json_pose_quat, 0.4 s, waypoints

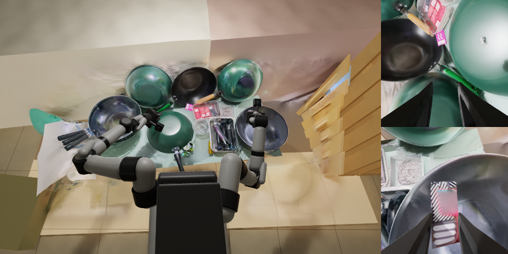R 487 -402 184, 59 -6 -81, -9 -100 1, 32. L 484 157 211, 52 -56 -65, -50 41 -76, 32. Camera -157 -1 1313, 46 -2 -89, -2 -100 1
{"right": {"position": [0.487, -0.402, 0.184], "rotation": [0.018, 0.950, -0.041, 0.309], "gripper": 0.032}, "left": {"position": [0.484, 0.157, 0.211], "rotation": [0.135, -0.368, 0.829, -0.398], "gripper": 0.032}}

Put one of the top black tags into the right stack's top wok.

{"right": {"position": [0.450, -0.457, 0.150], "rotation": [0.016, 0.956, -0.036, 0.291], "gripper": 0.027}, "left": {"position": [0.480, 0.159, 0.218], "rotation": [0.161, -0.329, 0.829, -0.422]}}
